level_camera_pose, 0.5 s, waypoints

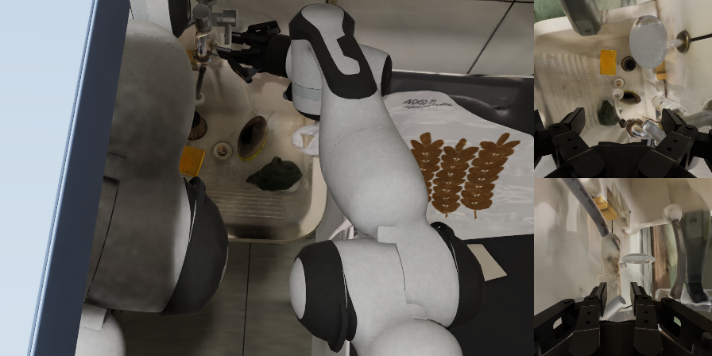R -72 980 612, -83 38 42, -45 0 -89, 28. L -173 898 567, 0 100 7, 23 -6 97, 85. Camera 1405, 0 94 33, 100 0 0
R482745403417538542455500411028 L457724392500600507523494597085

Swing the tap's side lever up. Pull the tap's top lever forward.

R501735390417538541455500411028 L452708382500600506523494597085
